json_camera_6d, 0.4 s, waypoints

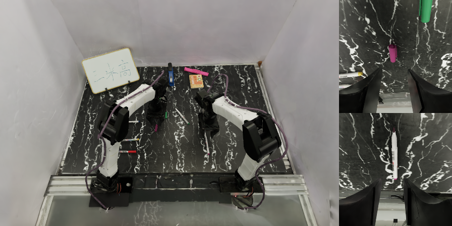R 190 107 961, 4 52 86, 100 -6 -2, 36. L -69 48 1019, 3 51 86, 99 9 -9, 40. Camera 954, -3 -51 -86
{"right": {"position": [0.190, 0.107, 0.961], "rotation": [-0.040, -0.855, 0.517, 0.998, -0.057, -0.017], "gripper": 0.036}, "left": {"position": [-0.069, 0.048, 1.019], "rotation": [0.123, -0.852, 0.508, 0.992, 0.092, -0.086], "gripper": 0.040}}

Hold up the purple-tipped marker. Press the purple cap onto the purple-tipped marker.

{"right": {"position": [0.190, 0.107, 0.961], "rotation": [-0.041, -0.857, 0.514, 0.998, -0.059, -0.019], "gripper": 0.036}, "left": {"position": [-0.070, 0.049, 1.020], "rotation": [0.121, -0.850, 0.513, 0.992, 0.091, -0.084], "gripper": 0.040}}
